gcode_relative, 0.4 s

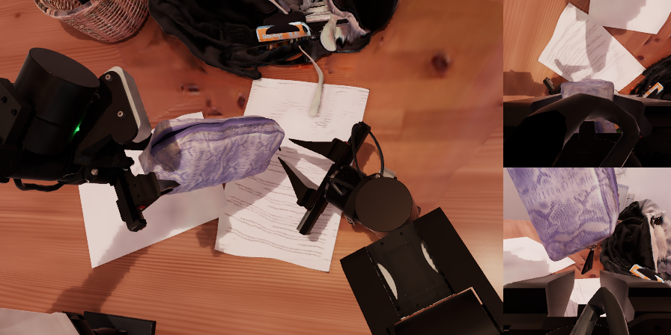R 316 -22 107, 52 85 -6, 85 -51 16, 29. L 261 80 263, 13 -22 -97, 86 51 0, 54. Camera 150 -250 744, 20 40 -89, 9 -92 -39

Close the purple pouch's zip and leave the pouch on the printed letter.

T1 G91 G1 X6.4 Y9.0 Z-1.4 A0.0 B0.0 C0.0 S28.3
T2 G91 G1 X0.0 Y0.0 Z0.0 A0.0 B0.0 C0.0 S12.8
